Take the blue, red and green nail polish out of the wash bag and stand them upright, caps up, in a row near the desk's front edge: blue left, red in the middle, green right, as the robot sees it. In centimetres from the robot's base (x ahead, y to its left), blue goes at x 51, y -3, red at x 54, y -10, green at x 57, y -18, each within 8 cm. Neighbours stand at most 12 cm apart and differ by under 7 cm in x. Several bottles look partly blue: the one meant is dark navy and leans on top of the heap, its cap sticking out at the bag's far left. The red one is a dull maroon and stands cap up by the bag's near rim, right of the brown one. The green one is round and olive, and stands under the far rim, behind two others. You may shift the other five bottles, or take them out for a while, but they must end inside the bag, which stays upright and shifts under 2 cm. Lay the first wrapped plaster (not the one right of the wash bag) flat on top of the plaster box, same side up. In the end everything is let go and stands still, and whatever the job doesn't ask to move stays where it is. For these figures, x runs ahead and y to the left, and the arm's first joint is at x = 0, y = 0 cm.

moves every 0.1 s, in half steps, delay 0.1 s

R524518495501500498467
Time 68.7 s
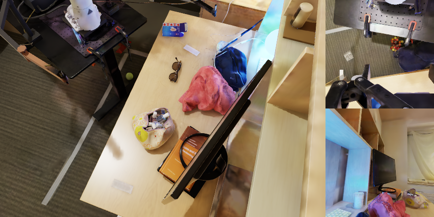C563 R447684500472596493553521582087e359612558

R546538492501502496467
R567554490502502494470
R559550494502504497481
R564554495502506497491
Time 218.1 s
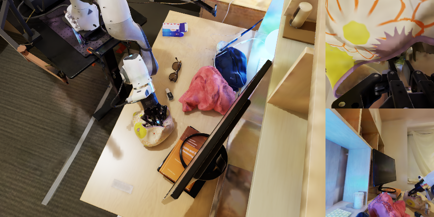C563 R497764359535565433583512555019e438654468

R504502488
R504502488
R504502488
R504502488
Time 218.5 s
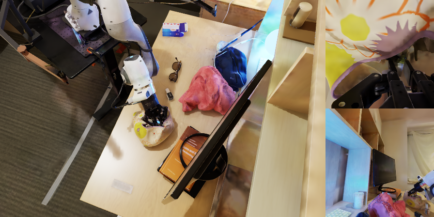C563 R498765358535566433583512555019e439655468

R504500488
R502500487
R503500490
R502500491
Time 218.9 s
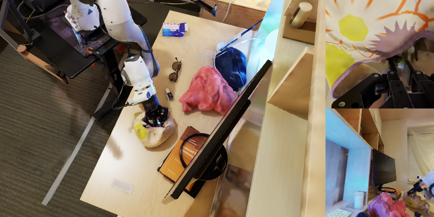C563 R498765357535566433583512555019e439656467

R500500493
R499500494
R499500494
R499500494
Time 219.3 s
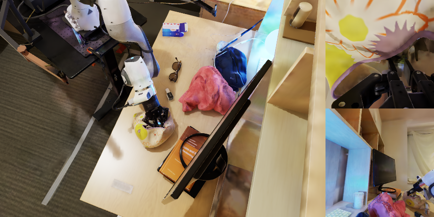C563 R498765356535565433583512555019e439656467

R498500496
hold
hold
hold
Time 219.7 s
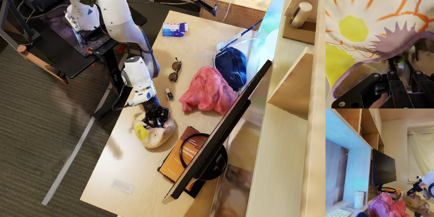C563 R498765356535565433583512555019e439657467

hold
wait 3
R504500501
R504500498
R504500498
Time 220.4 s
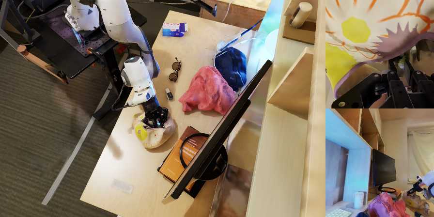C563 R498765355535565433583512554019e438657467

R505500496
R505500496498500499491
R505500496497498500491
R505502496499500502493
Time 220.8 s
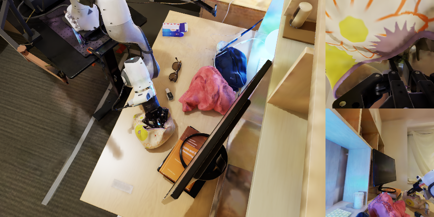C563 R498764355535565433583511554013e438657467

R502502497
hold
hold
hold
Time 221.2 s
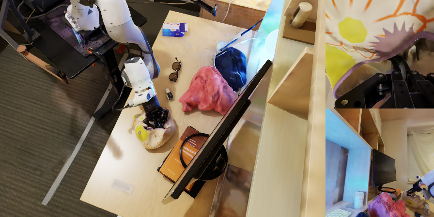C563 R499764355535565432583511554010e438657467

hold
hold
hold
hold
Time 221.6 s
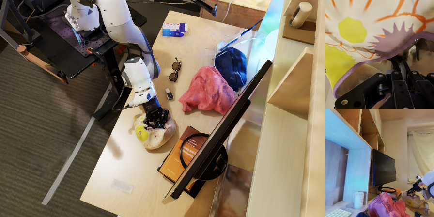C563 R499764354535565432583512554010e439658467

hold
hold
hold
hold
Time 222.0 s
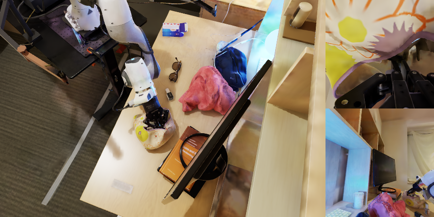C563 R499764354535565432583512554010e439658467

hold
R500502503501498496507
R500500503502498491507
R500500503502498487505
R500500500503498482500
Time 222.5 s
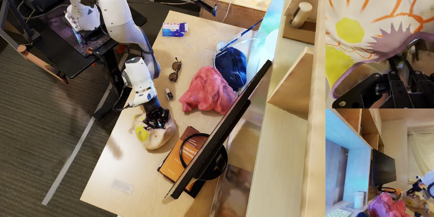C563 R499765354535565432583511554017e439658467

R501500498502498484500
R502500497502498484500
R505500496501498488500
R507500498501498488500
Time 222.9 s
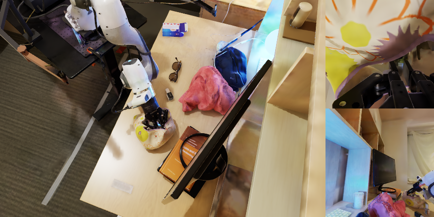C563 R499764354539564433583508555016e435658464

R508500496500500490500
R508502496502500491500
R510502497502500491500
R508502499500500493500
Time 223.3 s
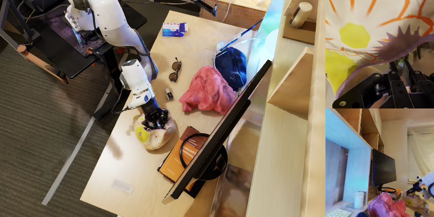C563 R499764353539563433583507555016e434659463

R507502500500500493500
R506502502500500493500
R506500502500500493500
R506500502500500493500
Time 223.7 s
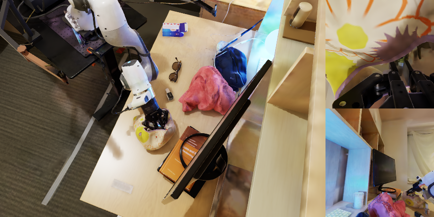C563 R499764353540563433583507555016e434659463

R506500502502500494500
R505500504
R505502504
R505502504
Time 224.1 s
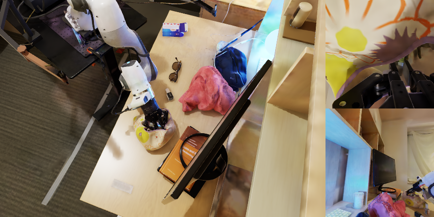C563 R499764352541562433583504555016e433660462

R505502504
R503502502
R502502504
R502502504
hold
R500502503500500500494
R500502503500500500494
R500502503500500500495
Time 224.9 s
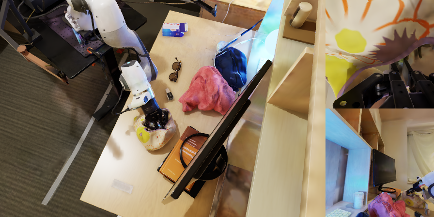C563 R500764353541562433583504555013e433660462

hold
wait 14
R497500508
R494498511498500499500
R495498516495490506500
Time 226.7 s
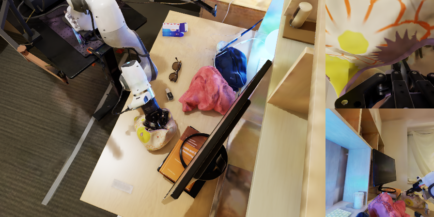C563 R500764353542562433583504555010e433660462

R493496522492480514500
R494498521492472521500
R491498516489468524500
R494498515487464528492
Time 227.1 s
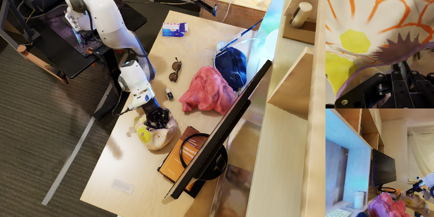C563 R502764354545561435578509562010e432660461

R495498516487462530492
R501498516487462530494
R505498516486460532500
R505498514487464530500
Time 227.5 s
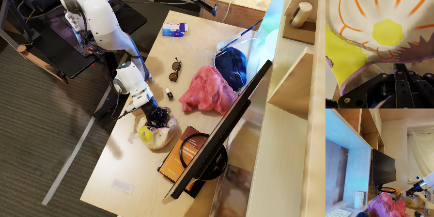C563 R502764356550562439564522574002e428660459

R506500512489466529500
R501498508490476523498
R498498506495484516498
R498498503498492513498
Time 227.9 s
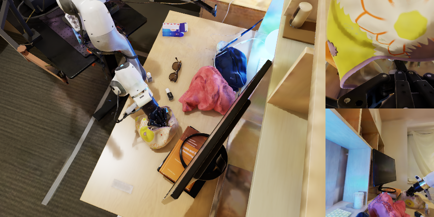C563 R503765357553563443550532581002e425660458

R496498502500494510498
R496498502498496509498
R494498501498496509498
R494498501498498509498
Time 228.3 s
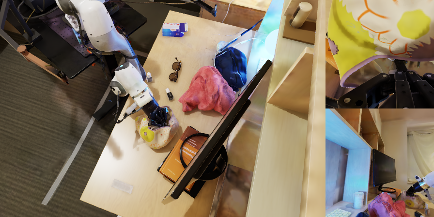C563 R504765357553563443548533581002e425660457

R494498501500498507498
R494498501
R493498502
R493498502
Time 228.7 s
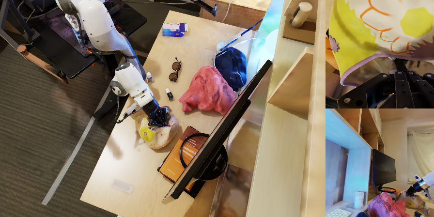C563 R504765357552564444546534582002e425660458

R493498502
R490498500500502500498
R485498496498504499498
R479498494498508499498
R473498490498512499498
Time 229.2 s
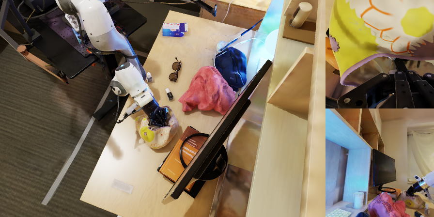C563 R504765357552564444546534582002e425660458

R467498488498516499498
R462498487497516500498
R458498486499516502498
R455498487499516502498
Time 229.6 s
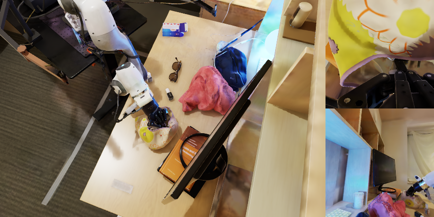C563 R503765356550564441551533579002e426660458

R452498487498516503498
R453498490498516503498
R459498495498512503498
R465498497499508502498e504486508
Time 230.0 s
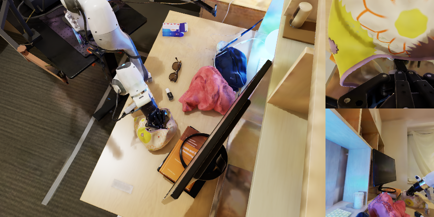C563 R500765354547563439555533577002e428659460

R466494502499506502498
R462488507499506502498
R463486510499506502498
R465482514499506502498
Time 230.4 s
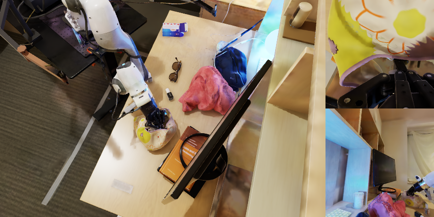C563 R500765354546563438556533576002e429659460

R469482512
R473482510
R475482506
R478482503
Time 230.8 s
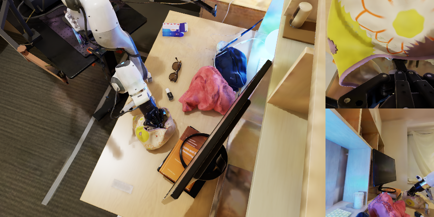C563 R498765356546564439556533576002e429657460

R479482502
R479482502
R483482500
R490484500
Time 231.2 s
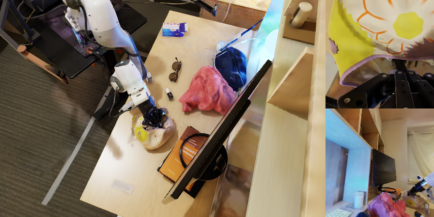C563 R496764356545564438557533575002e429656461

R496486499
R503490500
R507494498
R507498498
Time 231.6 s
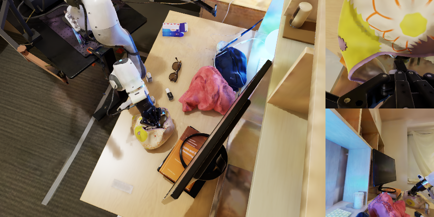C563 R495763356544564437557534574002e429655462

R507500498
R504502498
R504502498
R502502497
R502502497
R502502497
R502502497
R502502497
R502502497
R502502497
R502502497
R502502497
R502502497
R506502502500496500498
R510502510502492501498
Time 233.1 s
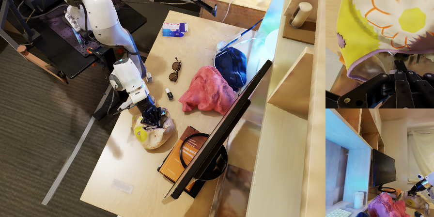C563 R495762356544564437557534574002e430654462

R515504514502490501498
R516504515502486504498
R512504511502488504498
R510506507502488504498
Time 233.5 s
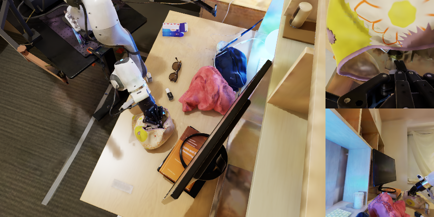C563 R498763358546564438554534577002e429655462

R511508506504488505498
R509510504504488505498
R506508502504492505498
R500506500504494505498
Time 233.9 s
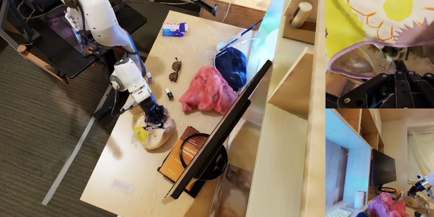C563 R500763359549564441551535579002e428655461

R500506500502496504498
R499506502502496504498
R499506502
R499504502
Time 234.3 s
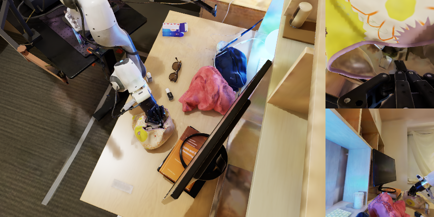C563 R500763359549565441549535580002e427655460

hold
hold
hold
hold
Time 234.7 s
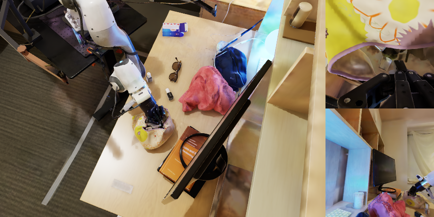C563 R500764359549565442548535580002e426655460

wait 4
R496500499502508494498
R491500498502516487498
R488500496504524481514
R490502497505528476508
R494502501505530474513
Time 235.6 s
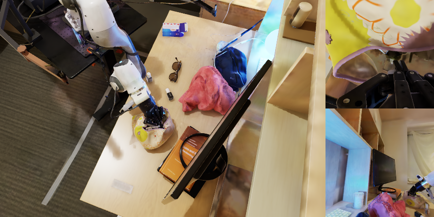C563 R498764358548564440554532578009e427656460

R494502501505530474500
R497500498505532474505
R495498494505532474500
R498496489505532474500
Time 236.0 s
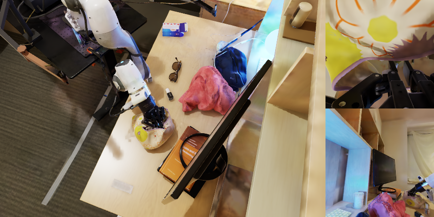C563 R498764357547561436567523571017e429658460

R501494486503532472500
R502494487501524478500
R503496490499516484500
R502496491497510490500
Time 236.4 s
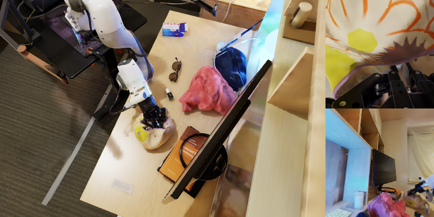C563 R498764356544559433576514563017e431659461

R499494492496508492500
R498494493498508493500
R499494494498506493500
R501498496496506495500
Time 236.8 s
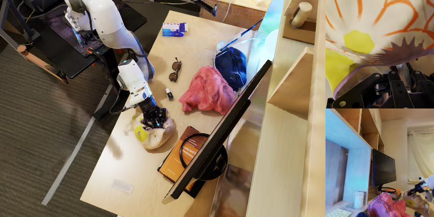C563 R498764355544558432578513561017e432660461

hold
hold
hold
hold
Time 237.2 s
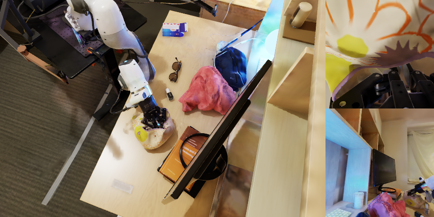C563 R499764355544556430580512559017e433661462

R497498498
R496498499
hold
hold
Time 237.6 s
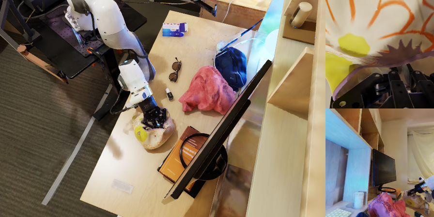C563 R498764355544556430580512559017e433661462

hold
R500500500
R501502498
R502502497
R502504494
R504504495
R504504495
R504504495
R502504497
R502506497
R502506497
R501506498
R501504498
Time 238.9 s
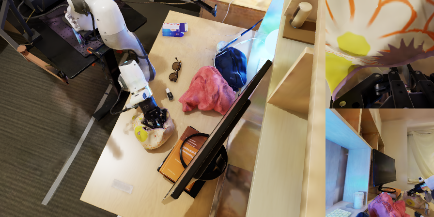C563 R499764354544556429580512559017e433662462

hold
hold
hold
hold
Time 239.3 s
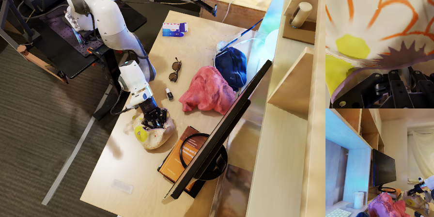C563 R499764354544556430580512559017e433662462

hold
R500498500500498500493
R500498500500498500493
R500498500500498500494
R500498500500498500495
R500498500500498500495
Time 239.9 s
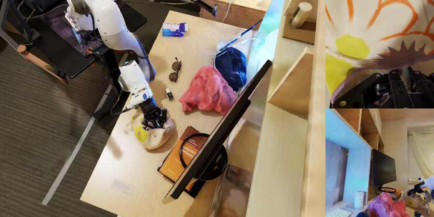C563 R499764354544556430580512559015e433662461

hold
hold
hold
hold
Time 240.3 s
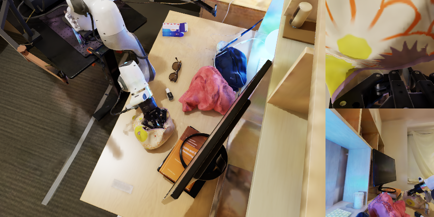C563 R499764354544556430579512560015e433662461

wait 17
R499498502504500495490
R498496503508498489490
R496494502510498483490
R492494504513500480490
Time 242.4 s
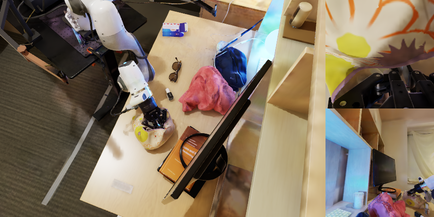C563 R499764354546556431579510561015e431662460

R491494506514504478490
R493496510517506478490
R495498514518510476490
R495500516519514474490
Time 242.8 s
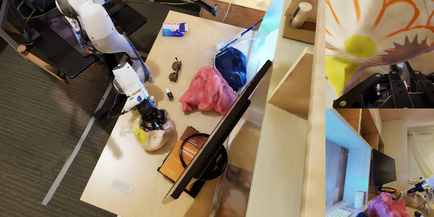C563 R498762353551555434580499561015e423662456

R494500521519518474490
R495498524518520476490
R494500521513516482490
R496500519510512487490
